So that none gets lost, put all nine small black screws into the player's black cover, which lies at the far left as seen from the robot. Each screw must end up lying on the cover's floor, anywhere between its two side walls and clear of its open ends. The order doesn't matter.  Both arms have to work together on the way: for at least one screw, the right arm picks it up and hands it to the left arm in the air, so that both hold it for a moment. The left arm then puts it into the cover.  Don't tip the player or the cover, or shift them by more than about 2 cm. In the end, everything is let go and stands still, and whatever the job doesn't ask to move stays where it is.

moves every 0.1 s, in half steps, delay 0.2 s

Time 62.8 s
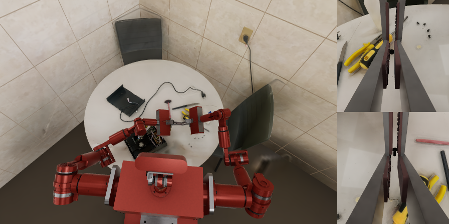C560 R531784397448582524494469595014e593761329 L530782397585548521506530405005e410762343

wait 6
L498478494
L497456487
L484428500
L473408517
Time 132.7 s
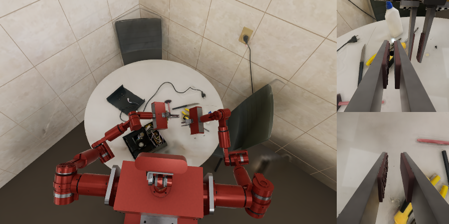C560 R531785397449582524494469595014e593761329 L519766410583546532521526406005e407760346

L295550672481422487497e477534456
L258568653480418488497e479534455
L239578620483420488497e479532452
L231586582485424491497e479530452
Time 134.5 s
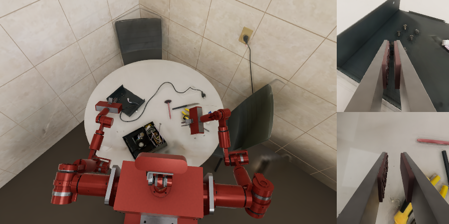C560 R531785397449582524494469595014e593761329 L409800457512553584599499487005e399773326

L500506500500502500514
L500502500500502500508
hold
hold
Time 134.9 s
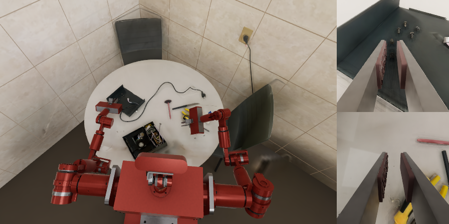C560 R531785397449582524494469595014e593761329 L409801457512553584599499486014e399773325

hold
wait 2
L500484500
L500468500
L500448500
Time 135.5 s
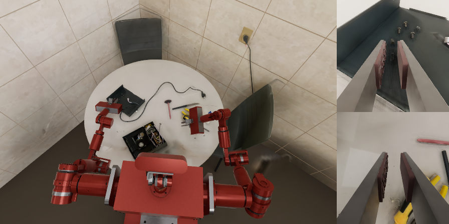C560 R531785397449582524494469595014e593761329 L409801457512553584599499486013e398773326

L500436500
L500462500
L500490500
hold
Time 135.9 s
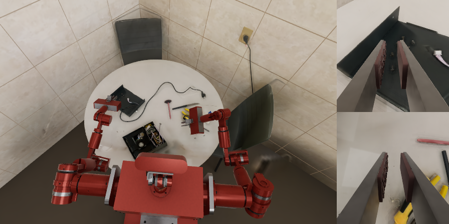C560 R531785397449582524494469595014e593761329 L409789457513552584599499486013e398772328

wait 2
R512518490497498490500e498500501
R546556468488494466500e494494505
R590584445478490441500e487490513
R616578434472492430500e484486515
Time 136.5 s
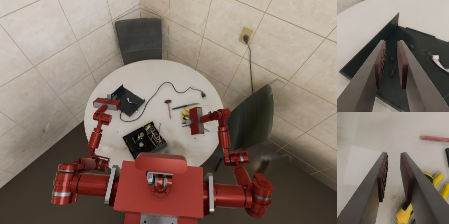C560 R536790394458589519490474596014e592760330 L409789457513552584599499486013e398772328

R613550436474496436500e486486514
R577520458482498458500e490490510
R530504486493500485500e495496504
R504500499
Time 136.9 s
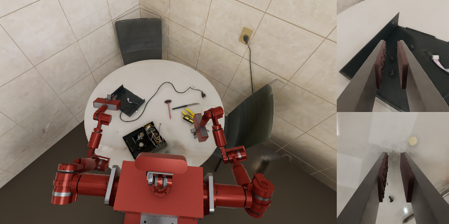C560 R557802381499600500479500598014e590758332 L409789457513552584599499486013e398772328

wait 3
R500502500
R499504498
R499504498
R497504500
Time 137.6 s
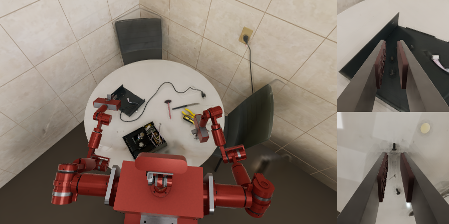C560 R558802381500600500480500598014e589758333 L409789457513552584599499486013e398772328

R497504500
R499504498
R500504500
R498506501500498500500
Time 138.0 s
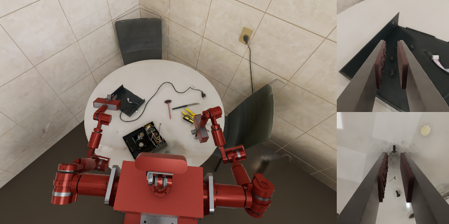C560 R557803381500600500479500598014e589758332 L409789457513552584599499486013e398772328

R497504500
R497504500
R497504500
R499504498
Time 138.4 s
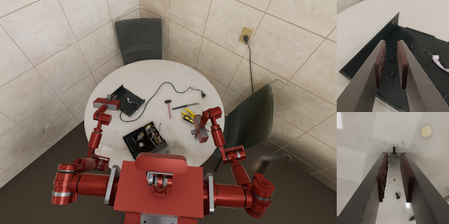C560 R557803381500600500479500598014e589758332 L409789457513552584599499486013e398772328

R500504500
R500506500
R500506500e491504495
R500506500e491504495
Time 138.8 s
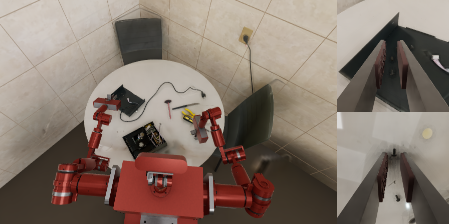C560 R557804381500600500479500598014e589759332 L409789457513552584599499486013e398772328

R500500500
R500500500
hold
hold
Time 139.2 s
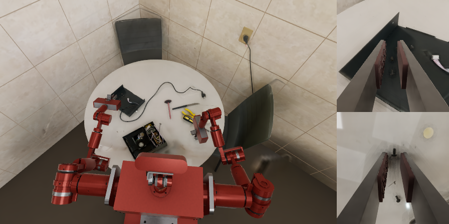C560 R557804381500600500479500598014e588759331 L409789457513552584599499486013e398772328

R500502500500500500486
R500502500500500500486
hold
hold
hold
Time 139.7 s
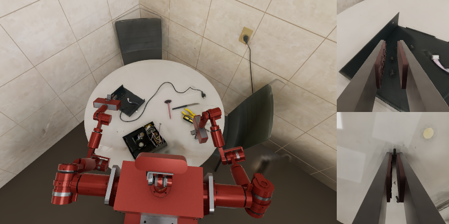C560 R557804381500600500479500598004e588759331 L409789457513552584599499486013e398772328

R500492500
R500484500
R500478500
R498474501
R498484501
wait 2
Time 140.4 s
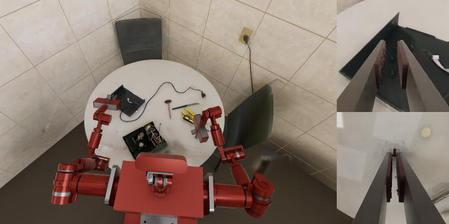C560 R557800381500600500478500598004e588758332 L409789457513552584599499486013e398772328

hold
R488498507503500507496e503502497
R456492528510500525496e509506495
R423478547518502545496e515510490
R403456558524506558496e520514486
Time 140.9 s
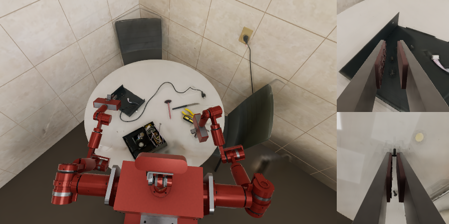C560 R552799384492600504478495597004e588758332 L409789457513552584599499486013e398772328

R406436559524510561496e521514485
R427430549520510553496e518512488
R457448530512506534496e512508493
R483478511504504512496e505502496
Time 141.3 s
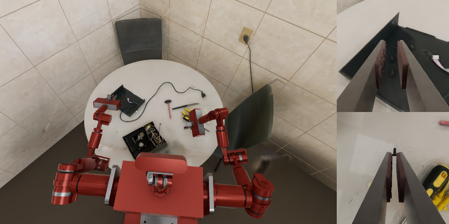C560 R533787396453585521491471595004e592760330 L409789457513552584599499486013e398772328

R497496503
hold
hold
hold
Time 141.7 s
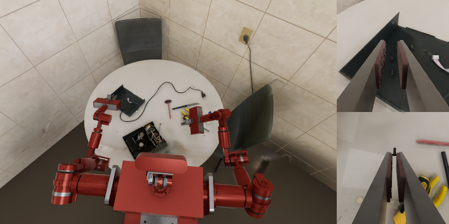C560 R531784397448582524494469595004e593761329 L409789457513552584599499486013e398772328

L515496503501502502500e503498503
L556486506503514503500e505496509
L607474505505530503500e504492517
L655464500511542504500e503488523
L693456487512550506500e503484529
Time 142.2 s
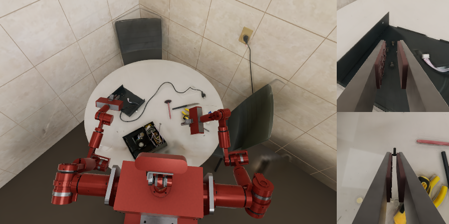C560 R531784397448582524494469595004e593761329 L421788457521552583597501475013e398771330

L713456464513558507500e505480535
L728456438515564509500e506478536
L727466411516566510500e507474538
L715476387516568510500e509474536
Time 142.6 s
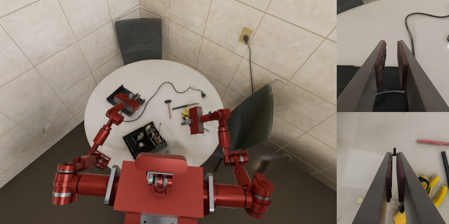C560 R531784397448582524494469595004e593761329 L467779450552546572577510437013e399767337

L694492368513564510500e511474535
L665504358512560511500e511474532
L631512360512554511500e510476528
L602518368508546509500e507478525
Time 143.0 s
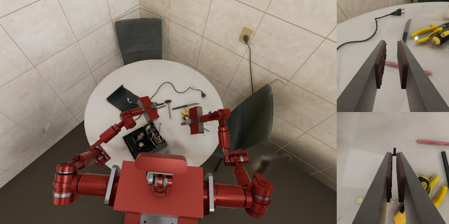C560 R531784397448582524494469595004e593761329 L509777422578545544537523410013e401761344

L573522387506538508500e506480521
L547518415505528506500e504486515
L525512451503516503500e505492509
L510504484501506502500e503496503
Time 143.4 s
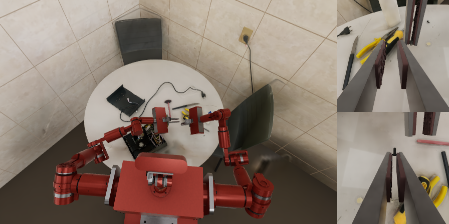C560 R531784397448582524494469595004e593761329 L526781398585548523509529405013e403758348

hold
hold
hold
hold
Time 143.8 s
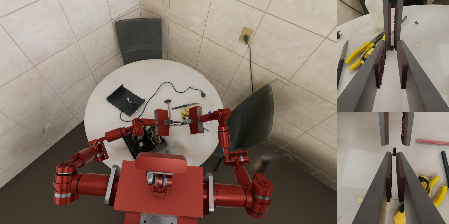C560 R531784397448582524494469595004e593761329 L528781396585548521506530405013e404758348

L500500500
L503502500
L503504500e519520479
L503504500e526526471
L506506498
L506504498
hold
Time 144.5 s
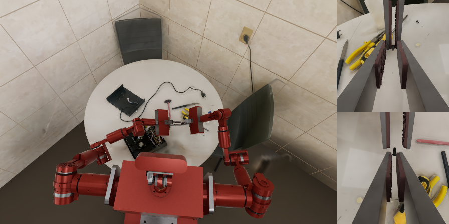C560 R531784397448582524494469595004e593761329 L529781396585548521506530405013e406760345

L503502500e520516481
L504504502e524518478
L506504498
L504504499
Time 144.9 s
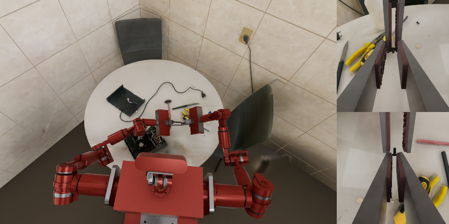C560 R531784397448582524494469595004e593761329 L529782397585548521506530405013e409762344

L500502500
hold
hold
hold
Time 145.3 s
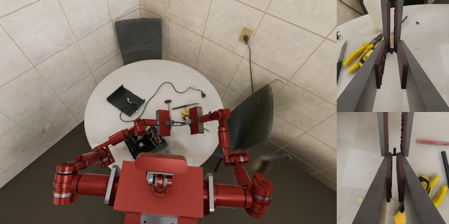C560 R531784397448582524494469595004e593761329 L530782397585548521506530405013e410762343

L500500500500500500488
L500500500500500500488
hold
hold
hold
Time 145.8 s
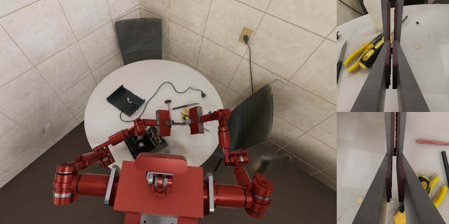C560 R531784397448582524494469595004e593761329 L530782397585548521506530405001e410762343

hold
hold
hold
hold
R500500500500500500514
R500500500500500500510
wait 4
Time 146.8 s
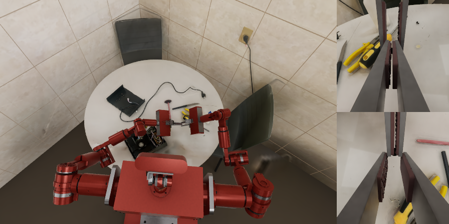C560 R531784397448582524494469595014e593761329 L530782397585548521506530405001e410762343

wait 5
L499478493
L499456486
L486428499
L473410517
L481442515
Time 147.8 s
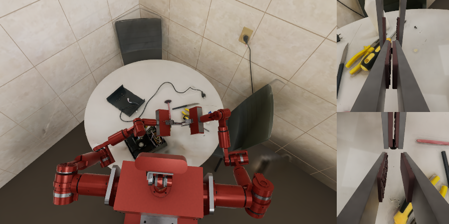C560 R531784397448582524494469595014e593761329 L528775395585549520506530405001e410761344

L495486504
hold
hold
hold
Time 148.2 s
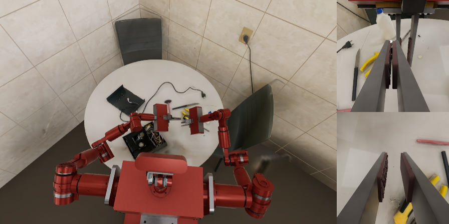C560 R531784397448582524494469595014e593761329 L526766397585548521506531405001e408758348

L494498515499496498500e499502498
L474496557497480493500e495510491
L443496611493460485500e492522478
L403504651489444480500e491530466
L362520669487434477500e490534459
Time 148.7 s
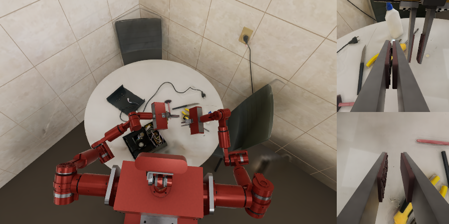C560 R531784397448582524494469595014e593761329 L520765409584544532522527406001e407760345

L320538672487428477500e486538452
L280558658488422479500e487538446
L257574626489424483500e489538442
L252582588491430486500e490532444
